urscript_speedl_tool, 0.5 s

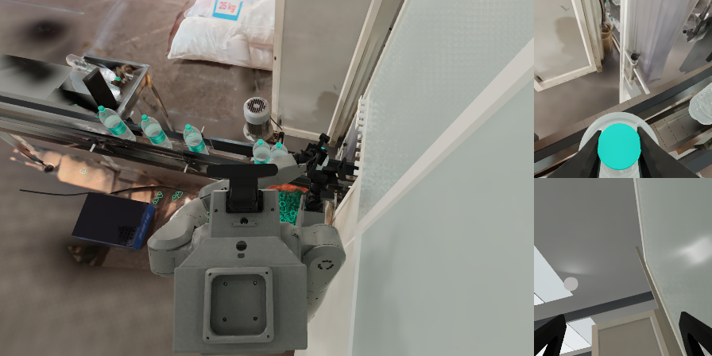R 222 783 485, 16 -94 30, 99 16 -4, 89. L 280 1136 751, 51 58 63, 78 0 -63, 27. Camera 1488, 1 89 47, 100 -1 0

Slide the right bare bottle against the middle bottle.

speedl(in_tool([0.000, 0.000, 0.000, 0.00, 0.00, 0.00]), a=5) # right
rq_move(3) # right
speedl(in_tool([-0.003, -0.007, 0.002, -0.01, 0.00, 0.00]), a=5) # left
rq_move(255) # left
